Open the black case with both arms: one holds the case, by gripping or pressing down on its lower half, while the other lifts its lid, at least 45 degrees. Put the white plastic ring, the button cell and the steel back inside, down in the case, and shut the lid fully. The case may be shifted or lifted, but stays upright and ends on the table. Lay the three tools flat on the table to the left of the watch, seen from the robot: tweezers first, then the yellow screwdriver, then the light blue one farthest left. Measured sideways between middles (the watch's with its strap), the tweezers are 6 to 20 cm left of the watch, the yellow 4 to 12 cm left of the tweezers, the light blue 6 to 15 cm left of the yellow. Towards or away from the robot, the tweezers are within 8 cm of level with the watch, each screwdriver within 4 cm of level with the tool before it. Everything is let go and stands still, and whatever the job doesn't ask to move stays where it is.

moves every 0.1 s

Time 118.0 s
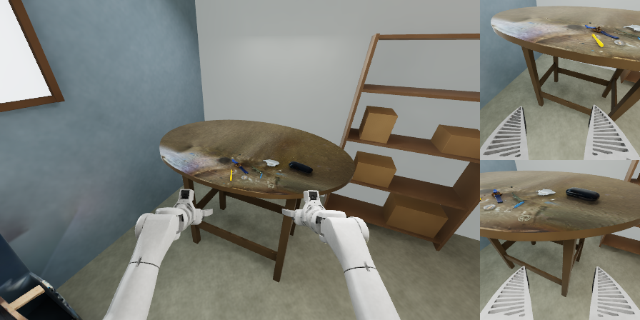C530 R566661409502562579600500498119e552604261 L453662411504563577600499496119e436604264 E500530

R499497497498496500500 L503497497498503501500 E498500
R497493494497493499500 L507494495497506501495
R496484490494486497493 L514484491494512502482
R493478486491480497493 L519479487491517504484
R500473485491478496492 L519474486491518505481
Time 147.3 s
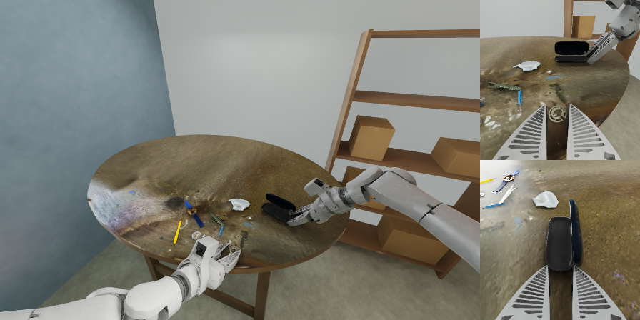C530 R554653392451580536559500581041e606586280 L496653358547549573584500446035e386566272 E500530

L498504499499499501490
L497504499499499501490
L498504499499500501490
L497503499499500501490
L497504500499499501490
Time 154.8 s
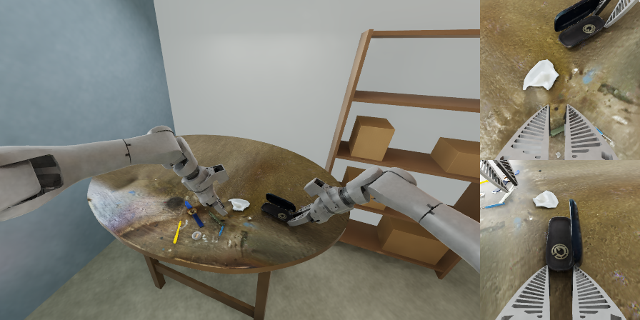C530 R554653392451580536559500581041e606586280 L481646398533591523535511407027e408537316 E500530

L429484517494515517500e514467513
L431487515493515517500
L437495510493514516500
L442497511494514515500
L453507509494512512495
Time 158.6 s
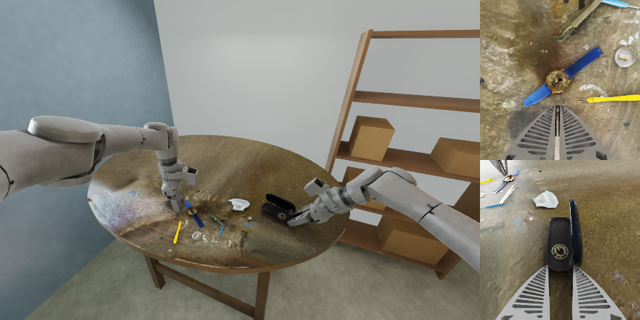C530 R554653392451580536559500581041e606586280 L437655404500600501501501400004e431531327 E500530

L500504498499500500496
L500504497499500500496
L500505497
L500505497
L500500500
hold
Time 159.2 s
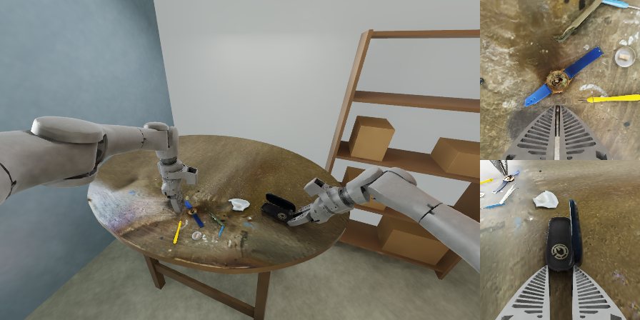C530 R554653392451580536559500581041e606586280 L437654404500600501501501400004e431531327 E500530

hold
L500502498
L500502498
L500502499e495499500
Le495499500
L497503499e495498500
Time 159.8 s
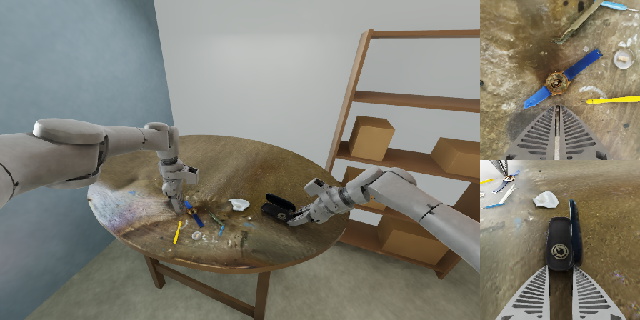C530 R554653392451580536559500581041e606586280 L437655404500600500500500400004e432532327 E500530

L497501500e496497500
L498500500e496496500
hold
hold
hold
L502493501501499500495e491493499
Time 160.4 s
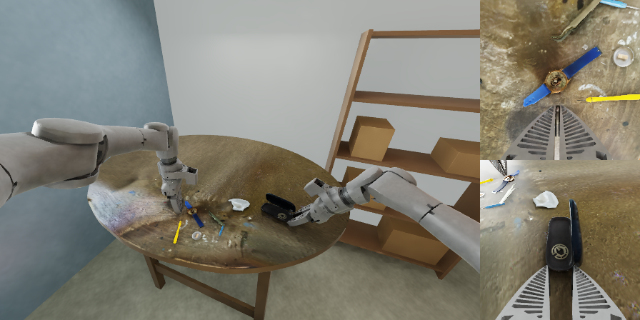C530 R554653392451580536559500581041e606586280 L437654403500600500501500400004e431531327 E500530

L505486501e489487498
L514475502501498498495
L523469502501496496495
L536477501502494495495
L546487500502493495495
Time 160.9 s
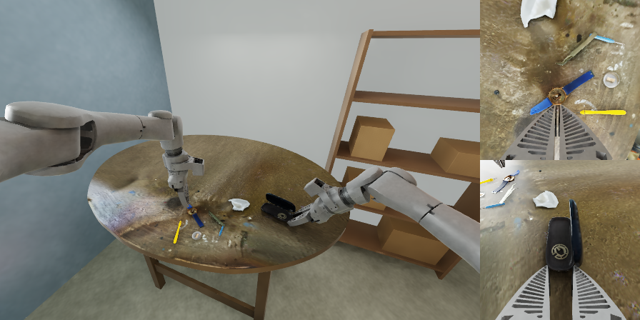C530 R554653392451580536559500581041e606586280 L448645403505600502508502400005e427525326 E500530

L553495499502493495495e511493504
L556498499502493494495e514496505
L556498500502493494495
L556499499501493494495
L556502497501493495495
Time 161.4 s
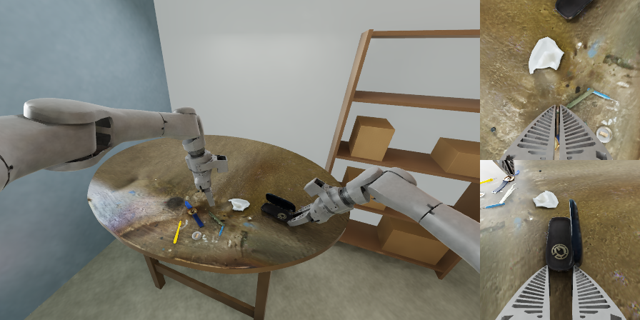C530 R554653392451580536559500581041e606586280 L475643403515599507521504402005e433524327 E500530

L556503496501493495495
L557503495501493494495
L557503495501493494495
L556504495501493494495
L556504495500493495495
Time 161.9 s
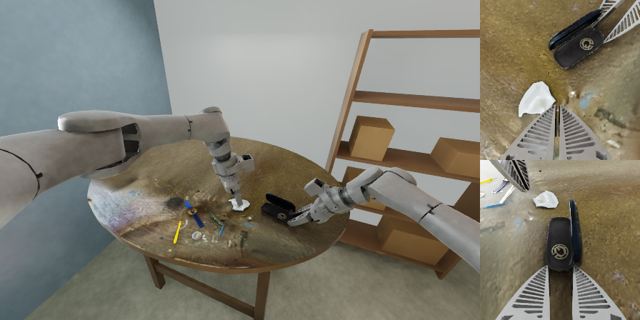C530 R554653392451580536559500581041e606586280 L504643402524596513535504406005e441529328 E500530

L554505494500493495495
L557504494501493494495e523519501
L554506494501493494495
L552510493500493495495
L544515494499494496495
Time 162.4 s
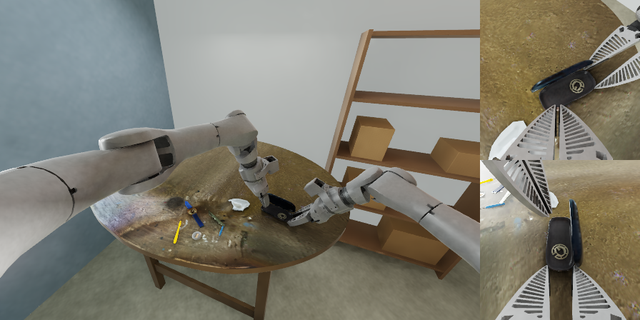C530 R554653392451580536559500581041e606586280 L529644402531593519547502412005e453536328 E500530

L537518495500496497495
L524518499
L514518501
L506513503
L505508502
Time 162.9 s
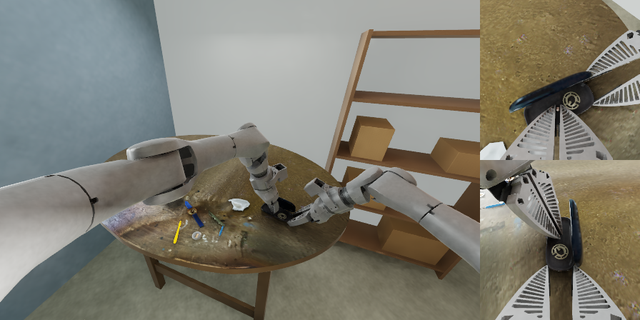C530 R554653392451580536559500581041e606586280 L538651402532593520550502413005e463539326 E500530

L502504501
L501502500
hold
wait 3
L501500501500500499514
L501499501500500499509
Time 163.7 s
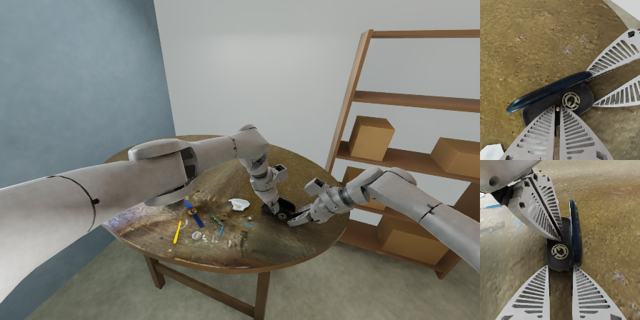C530 R554653392451580536559500581041e606586280 L538652402533592520549501413009e464539326 E500530

L500497501500500500507
L500496500
L491482497499498501500
L482470494497496502500
L461476489496494504508
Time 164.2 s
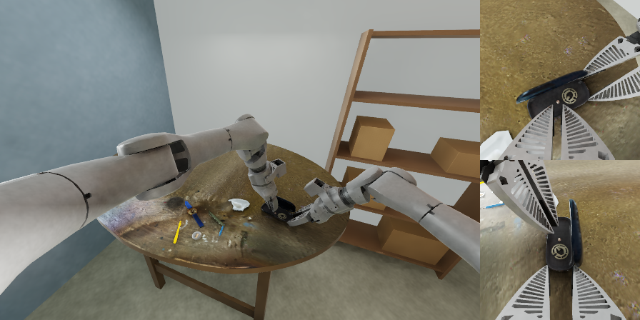C530 R554653392451580536559500581041e606586280 L533644399530593519552500415014e457537327 E500530

L447486484495492506508
L433498478493490507513
L431502474493489507509
L424498481495489508513e457470499
L419495481494488508509e457469496
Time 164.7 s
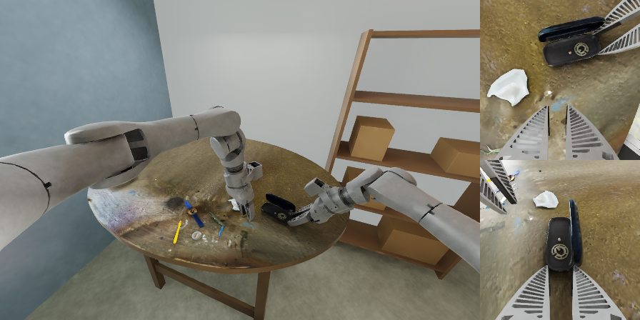C530 R554653392451580536559500581041e606586280 L504644386517598511565497424033e438532328 E500530

L418493483495487508513e459473494
L424492486496488507509
L435497485496490506511
L438505482494491506508e476488492
L450512485495492505506e484492495
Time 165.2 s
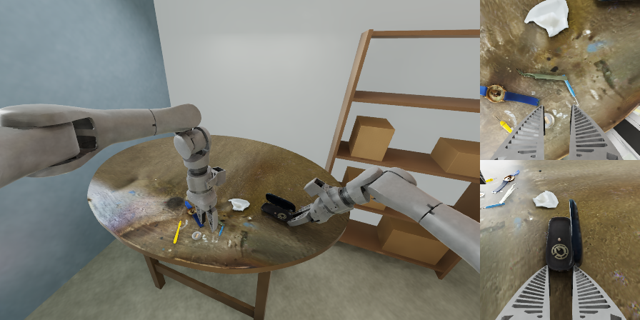C530 R554653392451580536559500581041e606586280 L470646376503600503578499437049e423525324 E500530

L463515491497493503500
L478515494499496502500
L487514495499498501500
L495508497e503494502
L498503498e504492502
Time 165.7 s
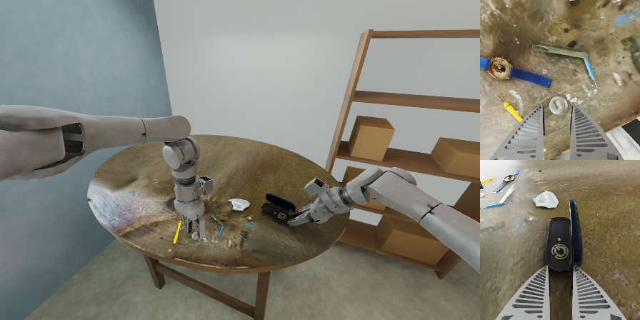C530 R554653392451580536559500581041e606586280 L460653373500600500581500442050e420525323 E500530

L504494506
L505497502
L503499500
L503499500
L502499500
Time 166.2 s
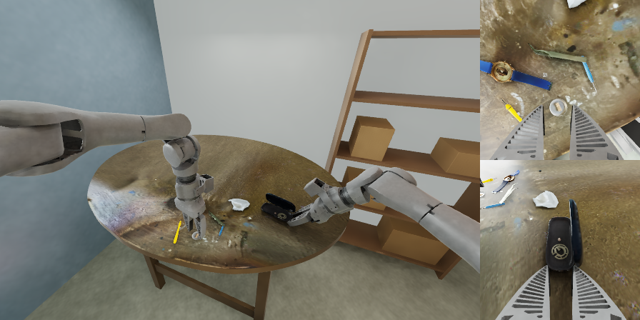C530 R554653392451580536559500581041e606586280 L461651374500600501581500441050e420523323 E500530

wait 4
L500502500
L500505501
L500506501e509494504
L499506501e511490504
L503499506
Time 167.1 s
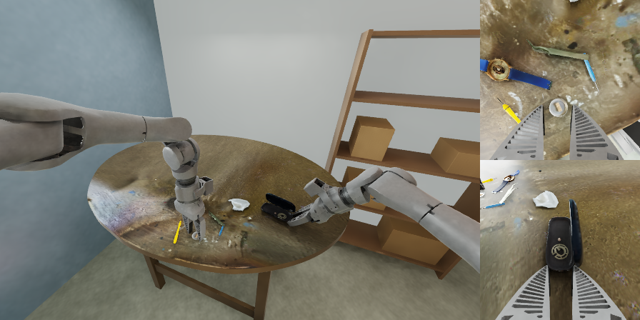C530 R554653392451580536559500581041e606586280 L460653374500600501581500442050e422521324 E500530

L503499504
L501503500
L500503499e510492503
L499504499e511490504
L500500500500500500500
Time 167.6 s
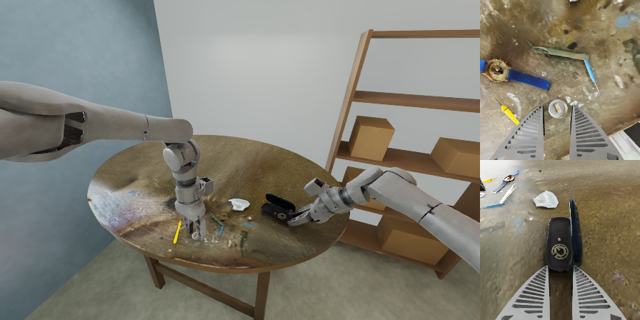C530 R554653392451580536559500581041e606586280 L461654373501600500581500442050e424518324 E500530

L500500500
hold
hold
L498501501500500500474
L498501501500500500474
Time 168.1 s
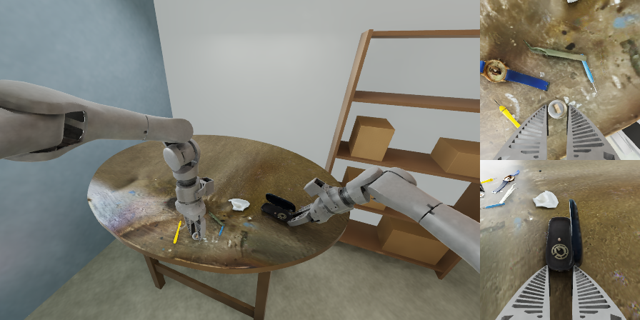C530 R554653392451580536559500581041e606586280 L461654373501600500581499442034e425518324 E500530

L497501501500500501489
L498501500500500501493
L499501500500500500493
L499501500500500500493
hold
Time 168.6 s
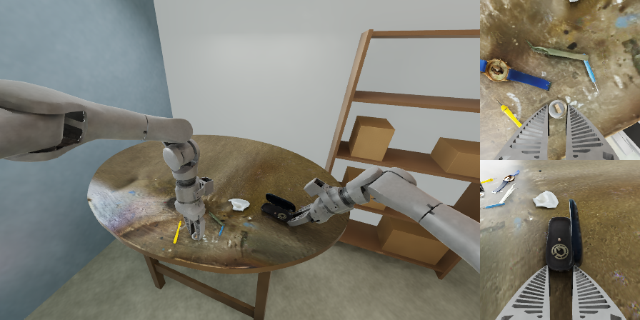C530 R554653392451580536559500581041e606586280 L461654373501600500581499442032e424518324 E500530

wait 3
L502494501
L503487502
L512475505502500498490
L520468509504500497490
L535473517506500496490e510480500
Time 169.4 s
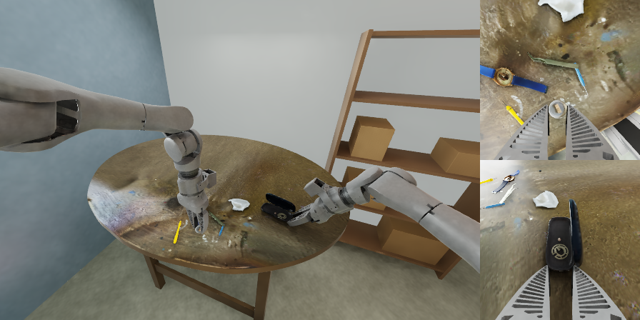C530 R554653392451580536559500581041e606586280 L466646375503600503581500442032e425513324 E500530

L547482524507501495490e519487504
L560489530509501494490
L565496531509500493490
L566501529509501493490
L567502528509501494490
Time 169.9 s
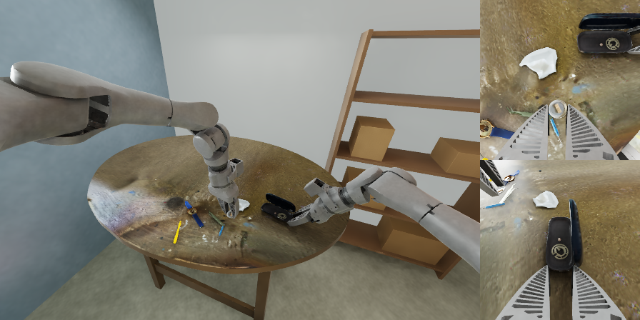C530 R554653392451580536559500581041e606586280 L496641389513597519581500441032e436513326 E500530

L566502529509500494490
L567502529509500493490e531522507
L561506527508501494490e531525505
L554513521506501495490
L543517514504500496490
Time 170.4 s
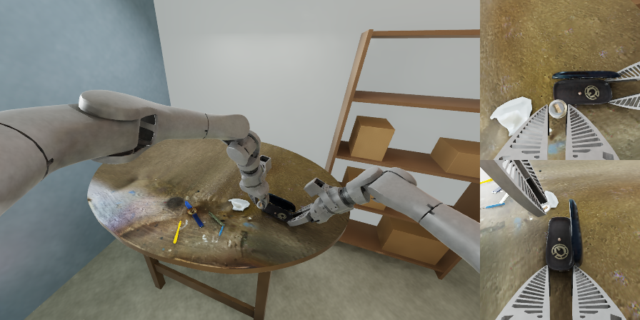C530 R554653392451580536559500581041e606586280 L524643403523592532580501440032e452522328 E500530

L533517511503500496490
L519518507
L509518505
L505513503
L504508502
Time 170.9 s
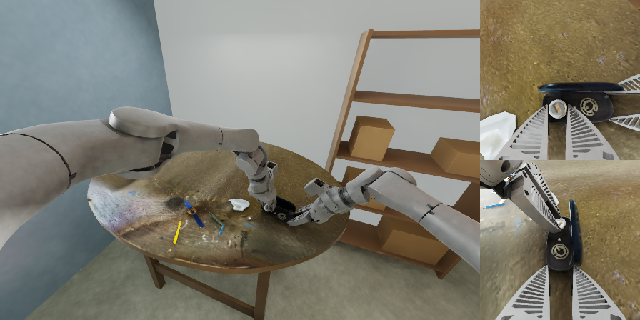C530 R554653392451580536559500581041e606586280 L531651406525591534580500440032e460528328 E500530

L502504501
L501502501
hold
hold
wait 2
L500501501500500500514
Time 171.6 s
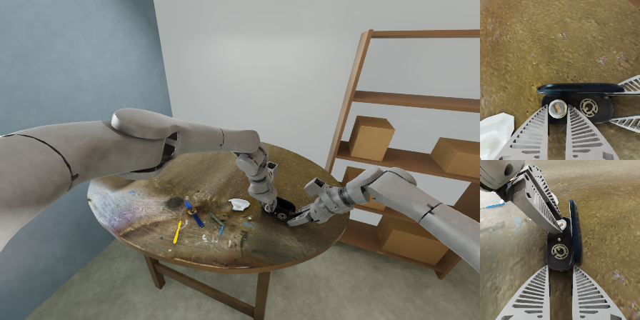C530 R554653392451580536559500581041e606586280 L532651406525591534580500440033e461528328 E500530

L500500501500500500508
L500499501500500500508
L498498502
L492485494
L486472487
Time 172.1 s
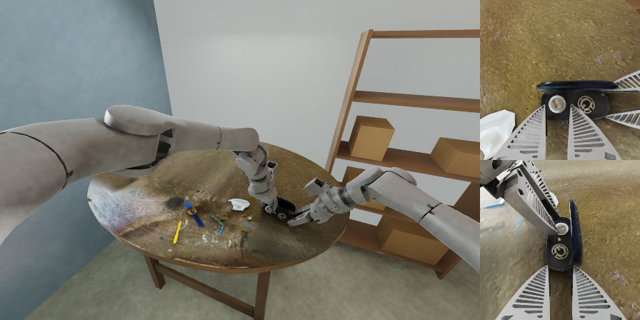C530 R554653392451580536559500581041e606586280 L531648404525591534580500440041e457527328 E500530

L484472483
L483479483
L490489490
L497495499
L501497501
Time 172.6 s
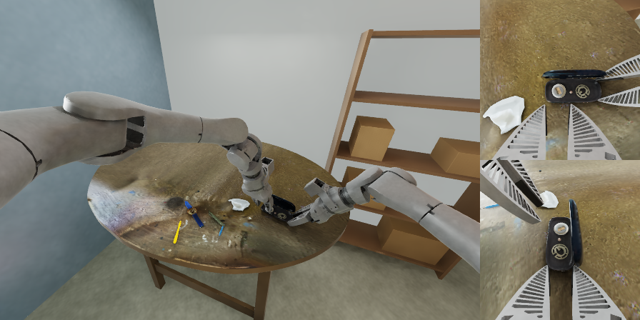C530 R554653392451580536559500581041e606586280 L525641398525591534580500440041e445522328 E500530

L501498501
L501498501
L502498500
L502499500
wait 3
R500500500500500500508 L489500501
L478499501500501501500
